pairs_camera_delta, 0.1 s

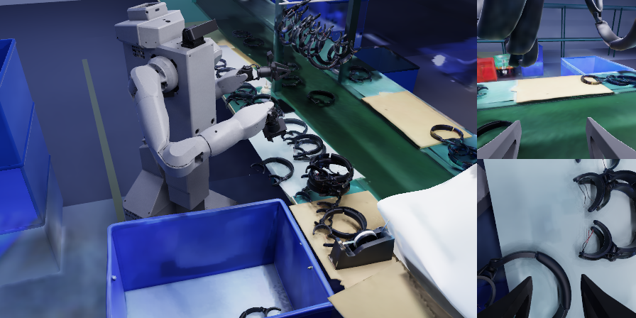R 173 -95 1881, 24 47 85, 93 -35 -7, 42. L 252 -458 2157, 99 -10 3, 8 56 -82, 56. Camera 1128, 0 -83 -56

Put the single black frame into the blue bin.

R: position x=+46 y=+9 z=-11 rotation rx=-19.1 ry=-17.7 rz=-5.0 grip=-1 | L: position x=+0 y=+0 z=+0 grip=+1
